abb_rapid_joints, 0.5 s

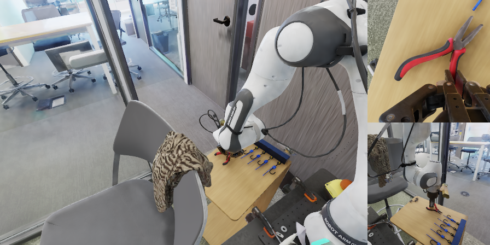R joints -3 35 1 -140 4 174 -128, 453 -9 62, 1 4 -100, -86 -50 -2, 10. Camera 70 435 840, 65 -35 -67, -54 -83 -9
MoveAbsJ [-3.2,34.5,1.2,-140.0,4.1,174.4,-127.5], vmax, fine, tool0;
g_MoveTo 10.1;

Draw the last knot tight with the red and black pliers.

MoveAbsJ [-3.9,36.8,1.5,-138.0,4.1,174.5,-128.1], vmax, fine, tool0;
g_MoveTo 0.0;
